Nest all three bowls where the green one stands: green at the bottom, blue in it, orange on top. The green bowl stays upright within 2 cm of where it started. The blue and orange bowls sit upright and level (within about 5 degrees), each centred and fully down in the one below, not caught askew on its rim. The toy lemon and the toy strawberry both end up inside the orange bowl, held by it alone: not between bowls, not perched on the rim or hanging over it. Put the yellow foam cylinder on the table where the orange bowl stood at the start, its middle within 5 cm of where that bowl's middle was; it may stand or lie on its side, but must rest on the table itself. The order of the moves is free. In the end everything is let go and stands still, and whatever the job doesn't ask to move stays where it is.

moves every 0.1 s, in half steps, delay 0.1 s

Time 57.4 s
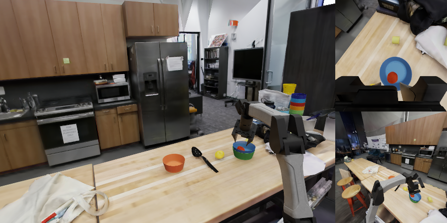C517 R593620479516584552582517446057

R516508497490512507500
R514506498490512507500
R513504499490510507500
R510502498492508506500
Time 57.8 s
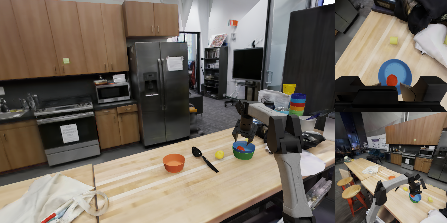C517 R595621481518585549580517442057

R507500492494506505500
R506500489494504505500
R504498489495504504500
R502496490495504504500
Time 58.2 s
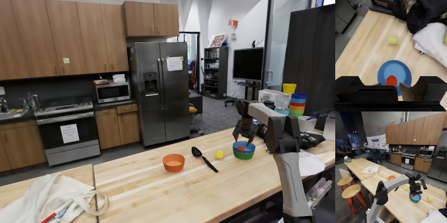C517 R595622481518586547579516440057

R503498492495504504500
R503498492
R502500495
R500502496
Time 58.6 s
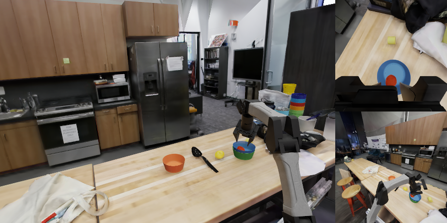C517 R596621480518587546577516439057

hold
hold
hold
hold
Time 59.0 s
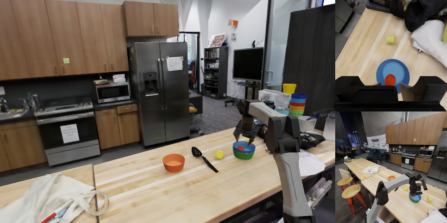C517 R596622480517588545577516439057

hold
R499512503499500503500
R497526504495500504500
R495540504492500506500
R497550504490500507500
R499540503492500506500
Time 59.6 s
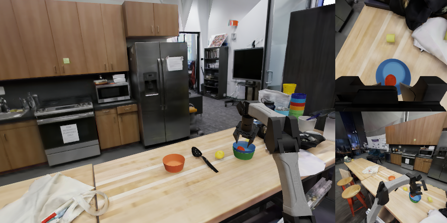C517 R595625480515589542577516438057

R499536503494500507500
R498532501494500507500
R498536501494500505500
R499536503494500505500
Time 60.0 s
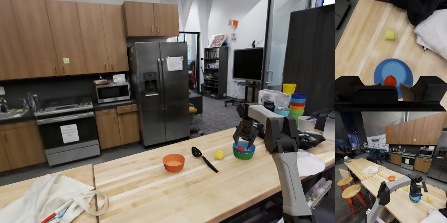C517 R595628480513591540576517438057

R499536503495500503500
R501534502495500504500
R501532502
R501530502495500504500
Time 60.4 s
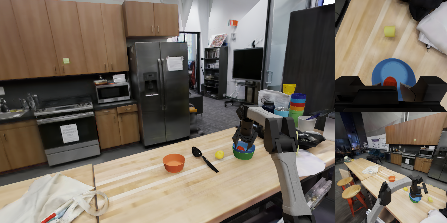C517 R595631480511592537576516437057

R500526504
R501520506
R501512506
R501508506
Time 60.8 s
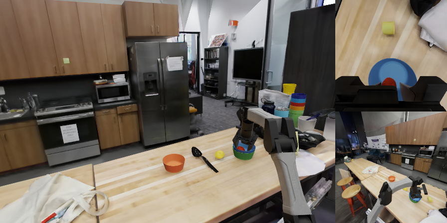C517 R595634480510593535576516437057

R501508506
R503508505
R501508506
R503508505
R502504504
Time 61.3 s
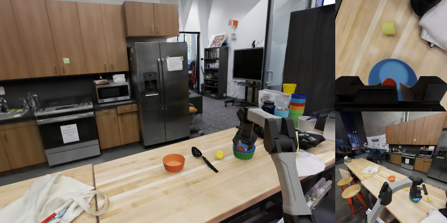C517 R595634480510593536576516437057

R501504502
hold
hold
hold
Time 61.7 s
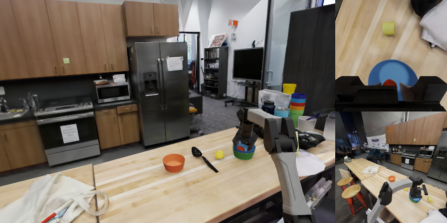C517 R595635481510593536576517437057

hold
R502498499500500500460
R502498499500500500460
R502500499500500500460
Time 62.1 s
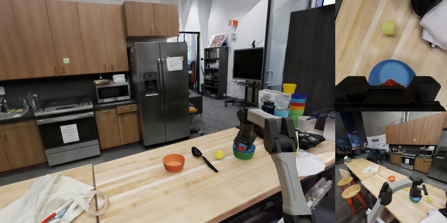C517 R595635481509593536576517437038

R500498500500500500463
R499498498500500500464
R499498498499500498464
R501484497505500496490
R503470496508500494490
R503438492513500490490
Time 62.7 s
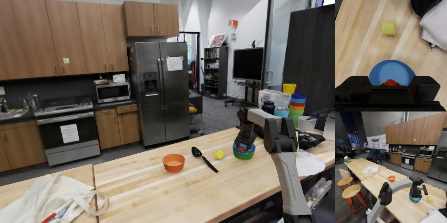C517 R595635481509593536576517437037

R505404487517500485490
R507382481521502484490
R500362476523500483490
R495378480520498486490
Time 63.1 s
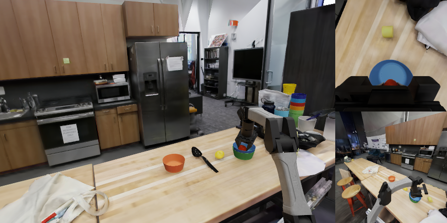C517 R596629480514591539576516437037

R495406480515498491490
R499440478507500492490
R501458478504500494490
R501460479504500494490
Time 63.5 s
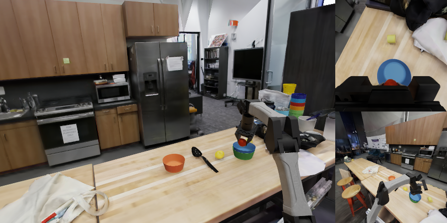C517 R595622480515589544577518438037

R500460482504500494490
R499460485505500496490
R498464490507498497490
R498474496505498497490
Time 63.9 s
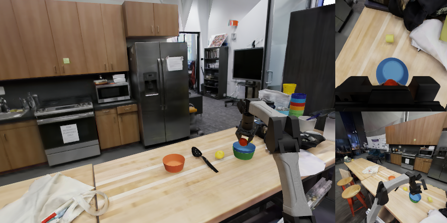C517 R595618478517588544577516438037

R500490500
R499506503
R499514503
R499514503
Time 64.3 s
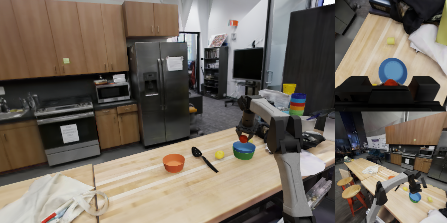C517 R595615478518587547577517439037

R499514503
R499514503
R499512503
R499512503
R499512503
R499512503
R499512503
R499508503
R501504502
hold
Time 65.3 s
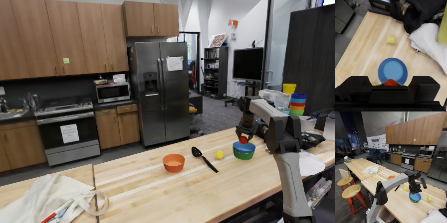C517 R595617478518587545577516439037

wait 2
R483498497503496501490
R468498493504490500490
R439500489505480497490
R420496485510472498490
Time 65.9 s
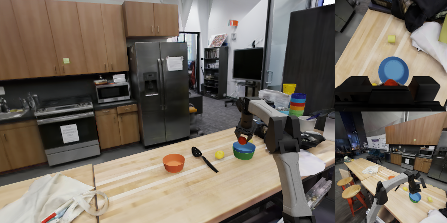C517 R592620476516589543580514441037

R427480490517474499490
R427462495524472500490
R428454501527472501490
R422458499527470501490
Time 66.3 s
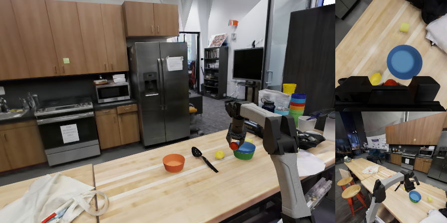C517 R579622473511588545588512455037

R412466497524468500490
R411472493522466501490
R413472494522468501490
R415470493524468500490
